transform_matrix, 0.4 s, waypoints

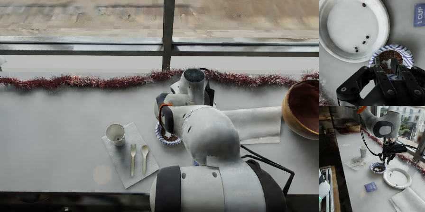R 492 -45 116, 0 -1 -100, -98 22 0, 30. Camera 82 81 1039, 46 -1 -89, -2 -100 0
matrix: -0.216 -0.976 -0.004 0.492 -0.976 0.216 -0.008 -0.045 0.008 0.003 -1.000 0.116; gripper: 0.030

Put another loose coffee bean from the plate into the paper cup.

matrix: -0.080 -0.997 0.002 0.523 -0.997 0.080 -0.001 -0.101 0.001 -0.002 -1.000 0.032
